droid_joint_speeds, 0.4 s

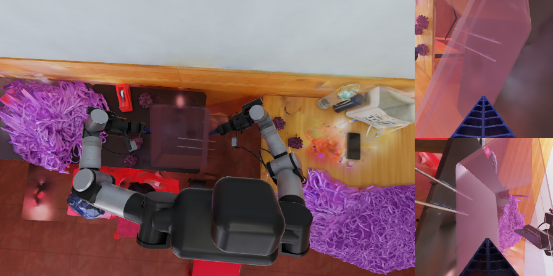R joints -47 -18 28 -60 -97 85 79, 311 79 139, -43 78 -45, -32 33 89, 0. L joints -19 74 -19 -66 124 88 -82, 299 357 150, -6 -72 -70, -22 69 -69, 0. Camera 195 70 1154, 10 1 -100, 8 -100 0

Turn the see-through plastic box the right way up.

[0.13, 0.01, 0.20, 0.20, -0.16, -0.21, 0.29, 1.00, -0.18, -0.14, -0.29, 0.16, -0.21, -0.02, -0.49, 1.00]
